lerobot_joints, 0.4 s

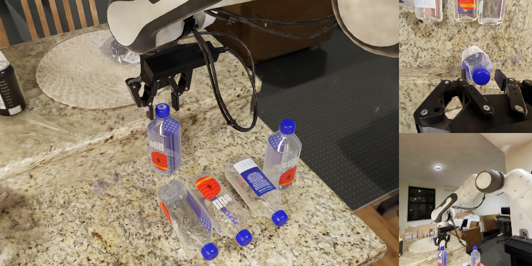R joints 14 31 -4 -95 4 125 10, 664 128 172, -3 0 -100, 0 100 0, 56. Camera 23 421 741, 64 -38 -67, -51 -86 0
{"j1.pos": 14.3, "j2.pos": 31.4, "j3.pos": -4.2, "j4.pos": -94.8, "j5.pos": 3.8, "j6.pos": 125.3, "j7.pos": 9.7, "grip.pos": 64}

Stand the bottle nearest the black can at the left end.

{"j1.pos": 14.4, "j2.pos": 31.3, "j3.pos": -4.2, "j4.pos": -96.5, "j5.pos": 3.8, "j6.pos": 128.5, "j7.pos": 9.7, "grip.pos": 58}
